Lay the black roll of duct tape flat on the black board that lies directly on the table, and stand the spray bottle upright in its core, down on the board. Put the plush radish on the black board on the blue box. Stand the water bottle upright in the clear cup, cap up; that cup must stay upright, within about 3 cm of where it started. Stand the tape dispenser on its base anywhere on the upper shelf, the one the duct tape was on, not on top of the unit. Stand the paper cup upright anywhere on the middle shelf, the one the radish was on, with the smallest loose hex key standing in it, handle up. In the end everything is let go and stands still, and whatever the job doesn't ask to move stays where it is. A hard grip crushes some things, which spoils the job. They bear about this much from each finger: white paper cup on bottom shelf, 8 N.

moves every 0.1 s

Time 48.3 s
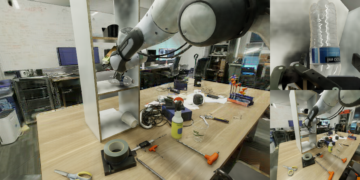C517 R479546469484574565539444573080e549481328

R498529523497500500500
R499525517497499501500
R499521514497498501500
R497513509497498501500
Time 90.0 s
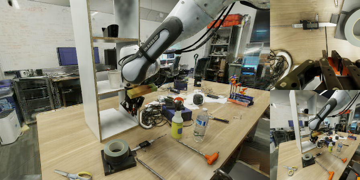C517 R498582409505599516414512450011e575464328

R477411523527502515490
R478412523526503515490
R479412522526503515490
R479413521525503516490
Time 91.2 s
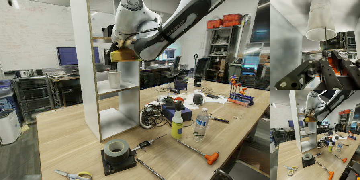C517 R473515436471557577407501464011e581458318

R477489551503501503490
R478495551
R484496537
R490494523
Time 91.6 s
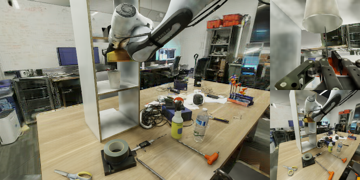C517 R467516449471555578406500465011e575463327

R495492512
R499489505
R502491502
R503495500
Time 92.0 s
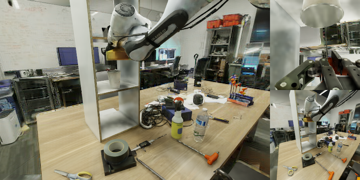C517 R466514451470554578406500465011e573464329

R503500498
R502501497
R502502496
R502502496
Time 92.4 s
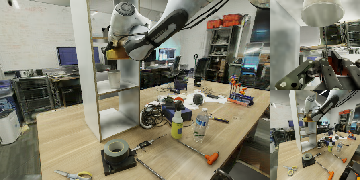C517 R466513452470554578407500464011e574464329

R502502497
R503502497
R503501498
R503501498
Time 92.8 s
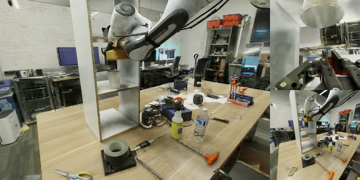C517 R466514451470555578407500464011e574464329

R503499498
R502499498
R502499498
R501499499
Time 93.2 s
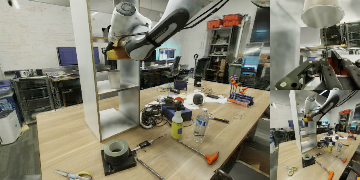C517 R466514451470555578407500464011e574464328

hold
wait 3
R499504501499500499490
R498507501498500499490
R495516502494500497490
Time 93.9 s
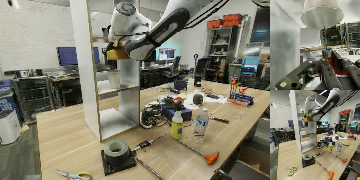C517 R467514450470556577407499464011e574464328

R493524504491500496490
R490532506488500495490
R486536508487500494490
R485535511489499495490
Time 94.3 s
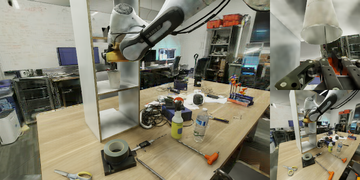C517 R466523449473566570406499465011e573465330

R484532512491499496490
R486528513494499497490
R489525512496500498490
R491520511
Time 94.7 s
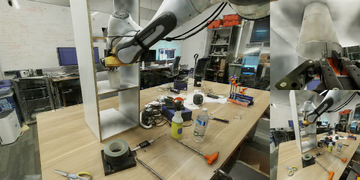C517 R464532450475572565407500464011e570469334

R492517510
R493510509
R493505509
R493501509501500500514
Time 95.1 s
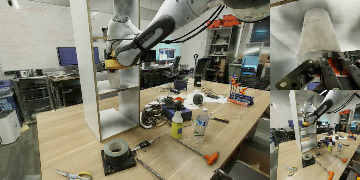C517 R464535450476573564407500464011e570470335

R493500509501500500510
R493500509501500500510
R493501508
R495502505
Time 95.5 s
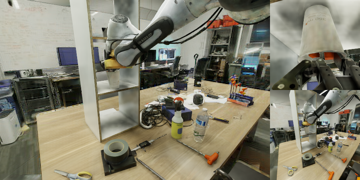C517 R463535451475572564406499465020e569471336

R497502503
R498502500
hold
hold
